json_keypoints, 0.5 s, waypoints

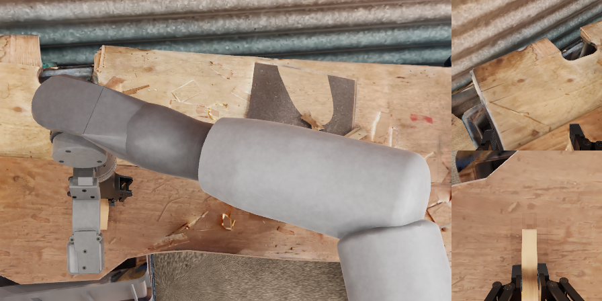R 411 94 29, -1 1 -100, -2 100 1, 15. L 467 411 197, 74 -36 -57, -43 -90 1, 72. Camera 150 -2 845, 38 -10 -92, -4 -99 10
{"right": {"points": [412.1, 92.9, 148.8, 411.0, 76.5, 28.7, 410.3, 111.4, 29.0]}, "left": {"points": [377.8, 453.6, 265.0, 447.3, 368.8, 197.8, 486.6, 452.4, 196.4]}}

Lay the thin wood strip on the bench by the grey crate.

{"right": {"points": [412.3, 97.2, 135.5, 411.2, 72.7, 15.6, 408.7, 121.3, 15.5]}}
